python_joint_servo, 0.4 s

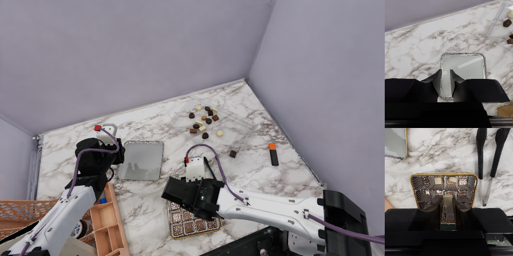R joints 52 98 69 -46 23 58, 243 -56 85, 45 -4 -89, -16 -99 -4, 25. L joints -14 113 72 9 6 4, 516 169 97, 80 -29 -53, -35 -94 0, 26. Camera 125 -10 756, 50 -17 -85, -34 -94 -1
right.servo_j([0.912, 1.709, 1.211, -0.801, 0.399, 1.013])
right.gripper.move(0.025)
left.servo_j([-0.245, 1.973, 1.256, 0.165, 0.103, 0.062])
left.gripper.move(0.026)

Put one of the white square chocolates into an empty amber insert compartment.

right.servo_j([0.925, 1.712, 1.185, -0.803, 0.434, 1.021])
right.gripper.move(0.000)
